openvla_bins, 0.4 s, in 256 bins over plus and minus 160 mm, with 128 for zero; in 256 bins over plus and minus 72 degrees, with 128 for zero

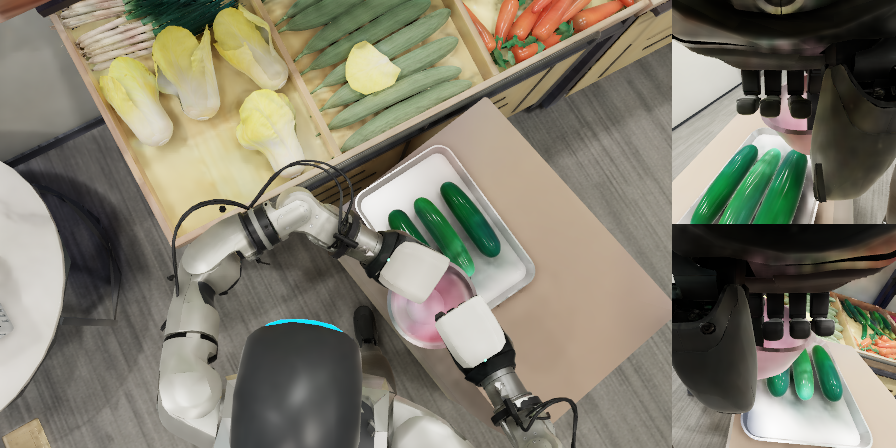R 195 185 886, -29 16 94, -52 -86 -2, 6, tips -54 92 173, -59 113 175, -53 90 120, -71 98 115, -89 105 108. L 111 89 904, 15 30 94, -81 -51 29, 17, tips -26 -85 181, -28 -119 188, -30 -90 129, -51 -94 125, -70 -100 123. Camera 1346, 0 -20 -98

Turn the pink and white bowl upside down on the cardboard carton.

131 130 128 128 128 128 0 128 128 128 128 128 128 128 128 128 128 128 128 128 128 128 120 115 97 127 129 124 121 127 137 132 127 118 133 128 128 128 128 128 128 128 128 128
